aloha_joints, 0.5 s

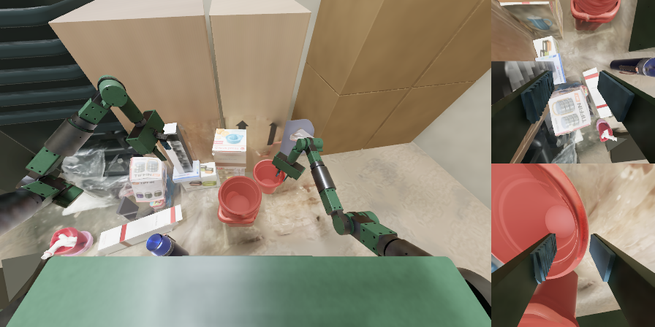R joints 136 -95 -94 -49 6 89 44, 660 -194 189, 9 12 -99, -60 -78 -14, 42. L joints -138 -62 132 -104 -61 111 38, 595 334 465, 1 -15 -99, -100 2 -1, 54. Torso joints 235. Base. Camera 139 1 972, 62 1 -79, 0 -100 -1
[-2.404, -1.090, 2.301, -1.807, -1.066, 1.942, 0.659, 0.63, 2.365, -1.655, -1.639, -0.856, 0.097, 1.555, 0.767, 0.49, 0.235, 0.000, 0.000, 0.000]

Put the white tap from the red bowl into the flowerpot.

[-2.404, -1.090, 2.301, -1.807, -1.066, 1.942, 0.659, 0.62, 2.390, -1.656, -1.637, -0.966, 0.097, 1.688, 0.780, 0.48, 0.235, 0.000, 0.000, 0.000]
